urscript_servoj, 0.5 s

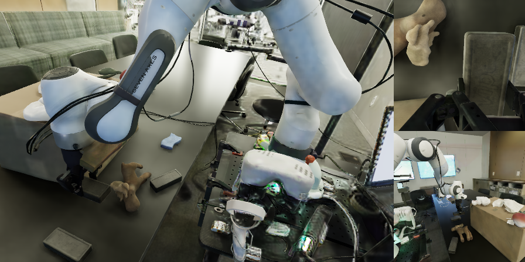R joints 19 41 11 -107 -15 145 40, 543 304 146, -3 -2 -100, 3 100 -2, 51. Camera 172 652 666, 18 -83 -53, -94 -30 15
servoj([0.3231, 0.7165, 0.1855, -1.8605, -0.2567, 2.5369, 0.7011])
rq_move(105)

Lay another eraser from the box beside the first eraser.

servoj([0.4256, 0.9733, 0.1088, -1.7585, -0.2811, 2.7296, 0.8097])
rq_move(222)
